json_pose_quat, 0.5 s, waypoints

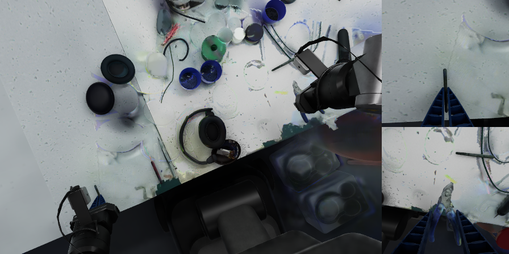R 295 -251 145, -3 1 -100, 26 -96 -1, 41. L 221 374 38, 41 0 -91, 4 -100 2, 5. Camera 357 104 843, -4 -7 -100, -34 -94 7
{"right": {"position": [0.295, -0.251, 0.145], "rotation": [0.005, -0.991, -0.133, 0.016], "gripper": 0.041}, "left": {"position": [0.221, 0.374, 0.038], "rotation": [0.004, 0.978, 0.019, 0.209], "gripper": 0.005}}

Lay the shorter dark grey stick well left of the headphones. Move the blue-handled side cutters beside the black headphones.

{"right": {"position": [0.295, -0.251, 0.144], "gripper": 0.000}, "left": {"position": [0.216, 0.385, 0.038], "rotation": [-0.004, 0.978, 0.022, 0.208], "gripper": 0.000}}
